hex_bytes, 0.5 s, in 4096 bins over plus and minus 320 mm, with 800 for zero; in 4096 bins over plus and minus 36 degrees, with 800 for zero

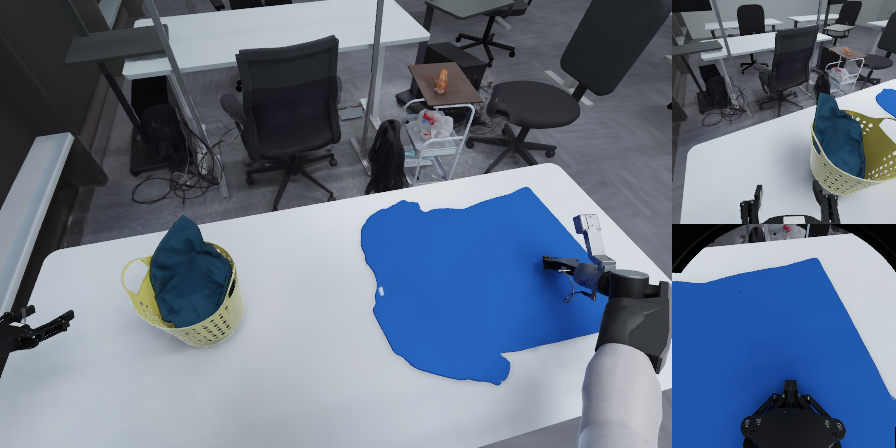R 598 779 477, 1 71 70, 100 0 -1, 0. L -511 544 219, 13 58 81, 99 0 -16, 70. Camera 794, 0 79 61, 100 0 0

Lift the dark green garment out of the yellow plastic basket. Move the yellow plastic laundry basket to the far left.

83A7FD7C27FD7F47F8FFF800800800800800800000
